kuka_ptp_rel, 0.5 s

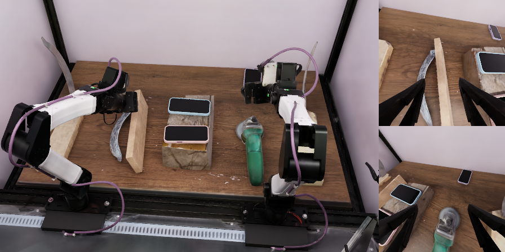R joints 0 65 48 -15 -24 -6, 353 -239 225, 77 39 -50, 38 -92 -13, 88. L joints -25 66 44 -23 -9 -24, 315 195 164, 71 -13 -69, -2 -99 17, 59. Camera -668 -92 1045, 71 5 -70, 8 -100 0

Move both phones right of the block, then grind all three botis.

R: PTP_REL {A1 7.58, A2 0.55, A3 -0.29, A4 -3.80, A5 -0.75, A6 -9.89}
L: PTP_REL {A1 2.80, A2 8.53, A3 -5.17, A4 9.46, A5 5.61, A6 -5.44}
L: GRIP(58.5)
